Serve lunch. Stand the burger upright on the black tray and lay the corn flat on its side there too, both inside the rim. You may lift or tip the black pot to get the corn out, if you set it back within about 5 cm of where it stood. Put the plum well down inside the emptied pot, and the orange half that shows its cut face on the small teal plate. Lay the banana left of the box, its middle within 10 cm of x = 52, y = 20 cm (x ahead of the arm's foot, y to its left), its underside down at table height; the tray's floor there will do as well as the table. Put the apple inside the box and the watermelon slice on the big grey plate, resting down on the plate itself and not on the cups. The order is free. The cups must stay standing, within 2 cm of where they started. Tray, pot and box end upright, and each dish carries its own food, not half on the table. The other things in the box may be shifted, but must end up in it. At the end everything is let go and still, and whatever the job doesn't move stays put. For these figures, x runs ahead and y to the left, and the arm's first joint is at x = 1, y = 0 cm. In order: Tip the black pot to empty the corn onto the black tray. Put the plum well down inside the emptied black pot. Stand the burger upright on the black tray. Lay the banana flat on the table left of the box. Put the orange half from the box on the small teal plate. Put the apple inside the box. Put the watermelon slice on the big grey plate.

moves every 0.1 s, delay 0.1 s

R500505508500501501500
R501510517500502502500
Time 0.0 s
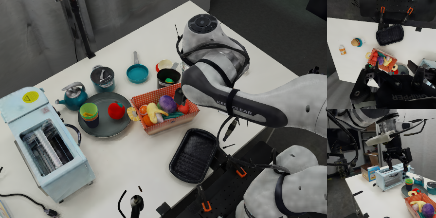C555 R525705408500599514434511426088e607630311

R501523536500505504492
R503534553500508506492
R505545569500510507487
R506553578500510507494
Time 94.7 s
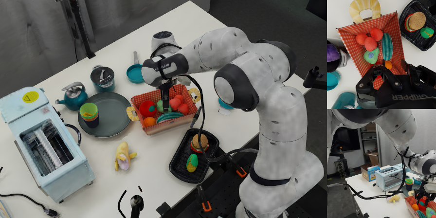C555 R504774445504598480510480403054e559642378

R495502508497497501500
R495502508497497501500
R495503509498498502500
R495503507
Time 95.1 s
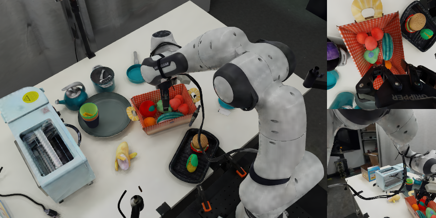C555 R503774446504598478512478403054e559643379

R497502504
R497500501
R498498498
R498497498
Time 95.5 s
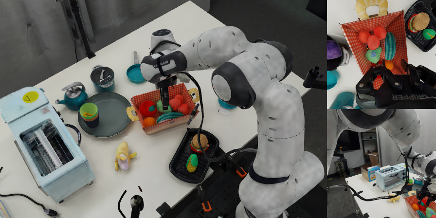C555 R503775448504597478514477404054e558644381

R499497497
R500498497
R501498498
R501498498
R501498498
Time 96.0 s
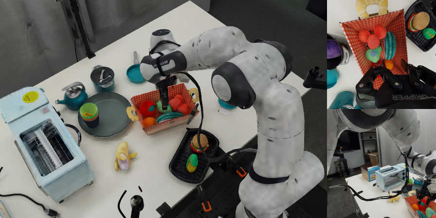C555 R502775448503597478514477404054e558645381

R501498498
R502498498
R502498498
R502499498
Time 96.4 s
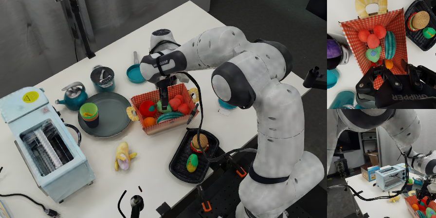C555 R502775448503597477513477404054e558644381

R502499498
R502500498
R502500498
hold
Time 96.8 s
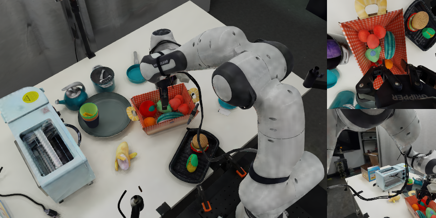C555 R502775447503597477513477404054e559644381

hold
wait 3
R498513503
R497526504500501500500
R498542501
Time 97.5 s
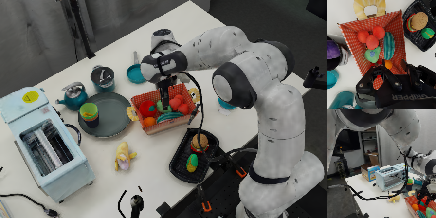C555 R503775447503597477513477404054e559644381

R497556498
R497557497
R496551497
R496541499
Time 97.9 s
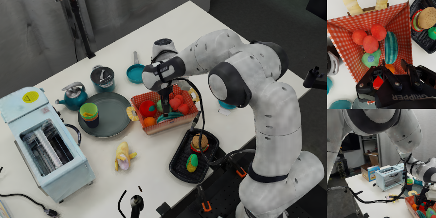C555 R504787445503597477512476404054e557648384

R496533500
R497519500
R499510498
R499505499502500500460
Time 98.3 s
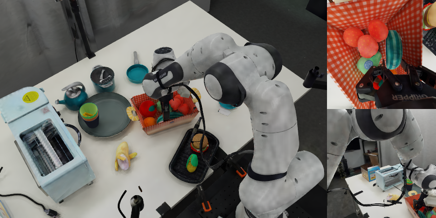C555 R504795443503597476512476404054e555651387

R498503501502500500460
R498502501501500500460
R498502501501500500460
R498502501501500500464
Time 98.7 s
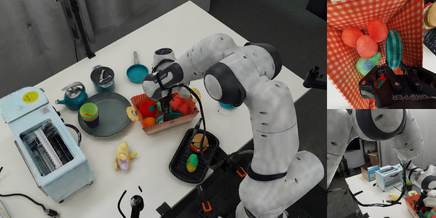C555 R504795443503597476512476404036e555651387

R498502501501500500464
R498502501501500500464
R499502501
hold
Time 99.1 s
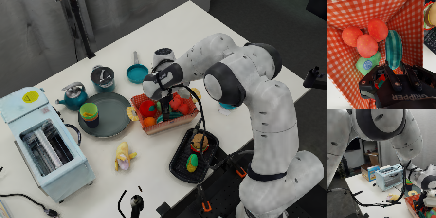C555 R503795443503597477513477404036e555651387

hold
hold
R500492503
R500484505
R500463506
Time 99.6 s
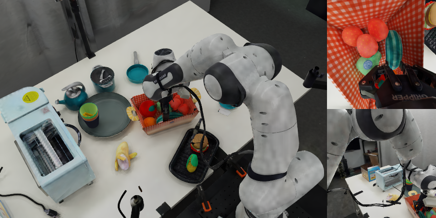C555 R503795443502597477513477403036e555651387

R500443507
R501431505
R501426504
R502438502
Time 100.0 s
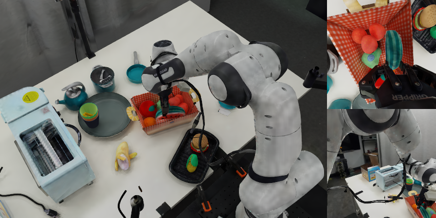C555 R503783445502598479513479403036e557646383

R502452500
R503472499
R502487498497502499490
R502495498497502499490
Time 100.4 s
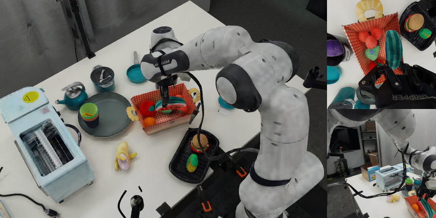C555 R503769446503598480513480403036e560641377

R502498499497501500490
R501498499
R501498499
R500498500
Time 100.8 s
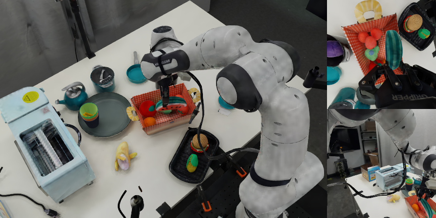C555 R503769446503598479512479403036e560640377

R499498501
R497498501
R497499501
R497500501
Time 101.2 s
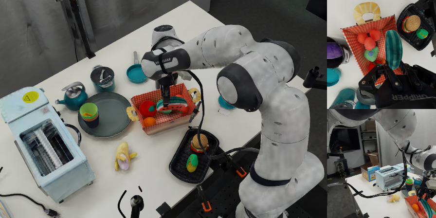C555 R504768445503597478511477403036e561640377

R498501501
R499502501
R500502501
R500502501
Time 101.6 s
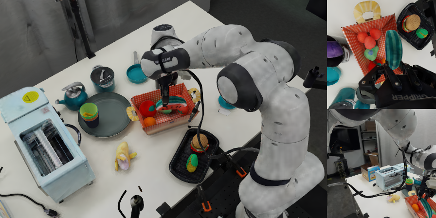C555 R503768445503597477512477403036e561640377

hold
hold
hold
hold
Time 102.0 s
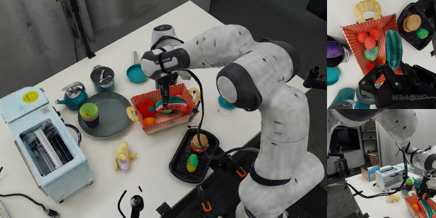C555 R503768446502597477512477403036e561641377

hold
R497493500500505499490
R495485501500509499490
R479477505500520499490
R464471509501529499490
R444473513501537499490
R429478516500541498490
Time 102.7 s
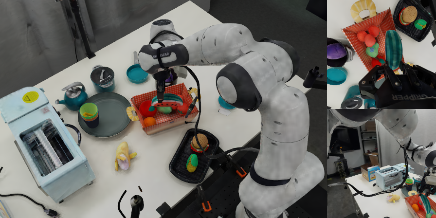C555 R497763448497597477495477403036e560641378

R419489519500543498490
R414499523499543498490
R415509525499543498490
R417514528499543498490
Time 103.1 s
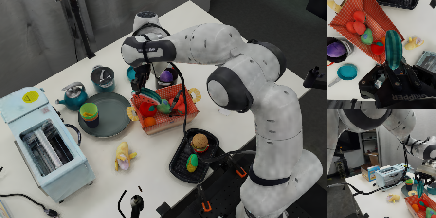C555 R474756452488597480456477413036e553646380

R421523529500544498490
R424529529500545498490
R436541526501544498490
R448551522501543498490
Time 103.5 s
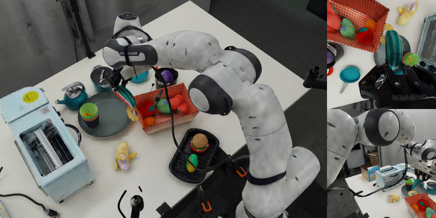C555 R452761457481597484424475439036e543658384

R463559520502533498490
R474563518502524498490
R484558515502514498490
R490551512502508499490
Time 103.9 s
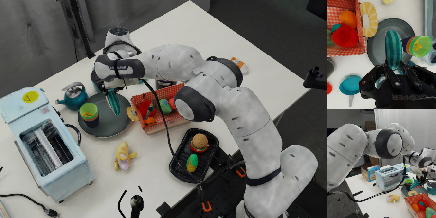C555 R442777461479597490409476465036e534670387

R493539509502505499490
R495529506502504499490
R495522504502503499490
R496519503503503499490
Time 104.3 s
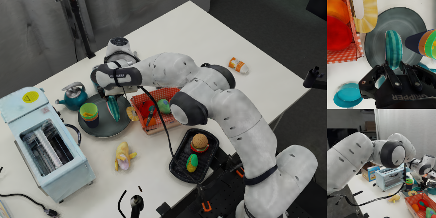C555 R441789463479597490408477468036e531679390

R496518503503502499490
R496518502502502499490
R499512498502502499490
R502506496502502499490
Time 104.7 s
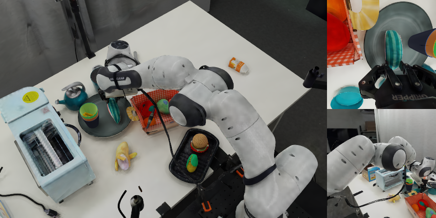C555 R441794463479597490408477469036e531682390

R502502495502502500526
R502500495502502499526
R503501494502501499526
R504501494502501499519
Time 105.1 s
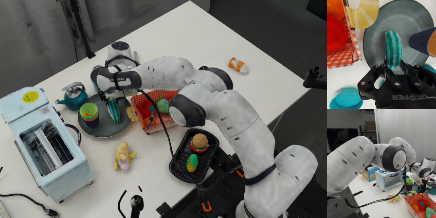C555 R440795464478597491408476469047e531683390

R504501494502501499511
R504501493
R505501492
R505500493
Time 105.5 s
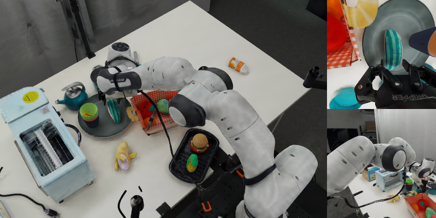C555 R440795464477597492408476469062e531682390

R506499495
R505499498
R503499500
hold
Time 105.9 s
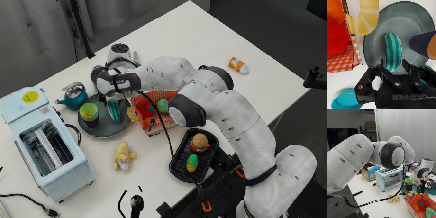C555 R441795462478597493408477469062e530680389

hold
R498502500
R498502500
R498502500
R498501501
R498501501
R498501501
R498501501
R498501501
R498501501
R498501501
R498501501
R498501501
R498501501
R501492502
R503482503
R506459503500500499505
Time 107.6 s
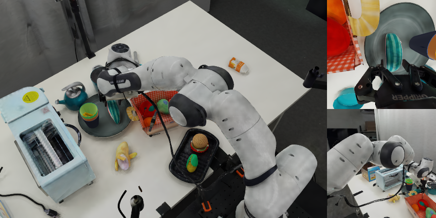C555 R441794462479597493407478470062e531679389

R511439503500499498505
R516417498500497495508
R521403493501494493500
R535404479502492490508
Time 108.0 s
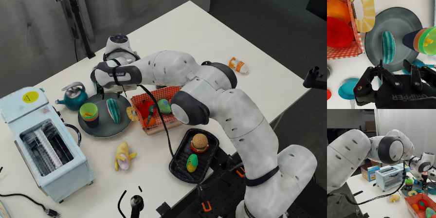C555 R440780464478597494408477469069e533673387

R547411467503492488500
R565430452503492487508
R578445441504492487500
R588457434504492488507
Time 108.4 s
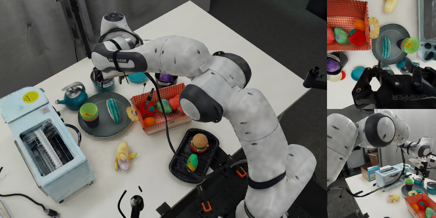C555 R447754458485599495409484461078e539656379

R593462429504492488500
R589466433504492490506
R582469438504492492500
R568475450504494494500
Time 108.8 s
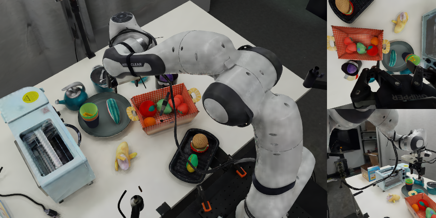C555 R467743443495600496411494455085e551639366

R555481461504495495500
R539489475504496496500
R526495485504497497500
R518498493503497498500
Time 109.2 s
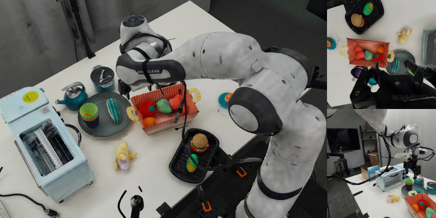C555 R479737432499600497412497452087e562631356

R513500497503498498500
R511499499503498499500
R510498500503498499500
R509497500503498499500
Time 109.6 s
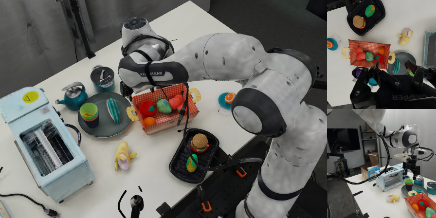C555 R481738431500600498412499452087e563630355

R507496499
R504497499
R501498499
hold
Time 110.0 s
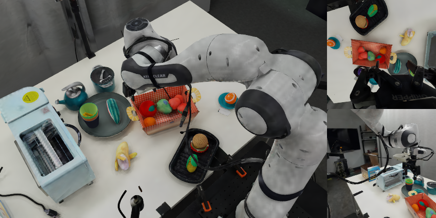C555 R483737431500600500413500450087e565629354

hold
R499502501
R499502501
R499502501
R498501502
R498501502
R498501502
R498501502
R498501502
R498501502
R498501501
R499500501
R499500501
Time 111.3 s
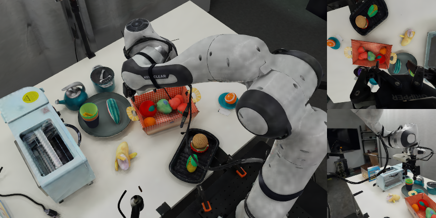C555 R483737431500600500413500450087e565629354

R499499501
R499499501
hold
hold
hold
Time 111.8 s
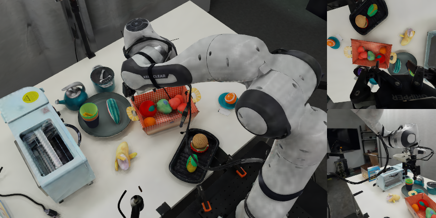C555 R483737431500600500413500450087e565629354

done
